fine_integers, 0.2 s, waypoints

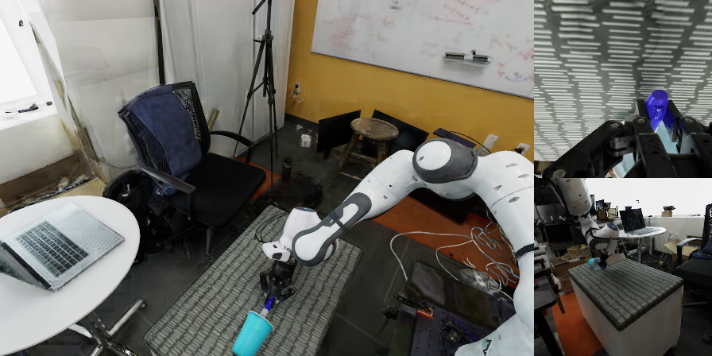R 546 42 42, -1 55 -83, -100 -3 0, 21. Camera 360 471 951, 38 -68 -62, -85 -52 6
54590,4216,4199,-19159,18659,5779,2070

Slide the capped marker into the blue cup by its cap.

54089,9784,3199,-18881,19019,5716,0
